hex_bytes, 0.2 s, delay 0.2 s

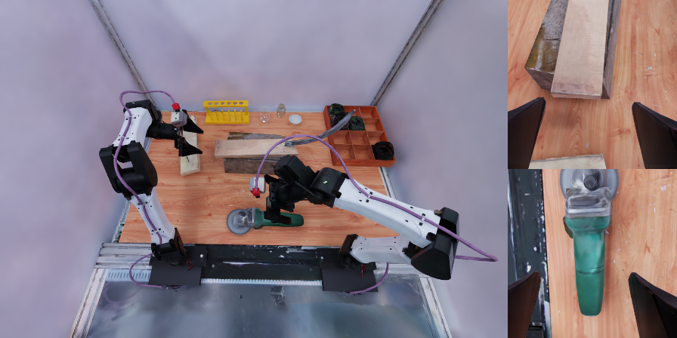R 52 679 250, -62 78 1, 2 1 100, 87. L -219 649 510, 94 32 10, 8 7 -99, 87. Camera 857, -1 86 51, 100 2 0

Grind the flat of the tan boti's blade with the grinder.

done
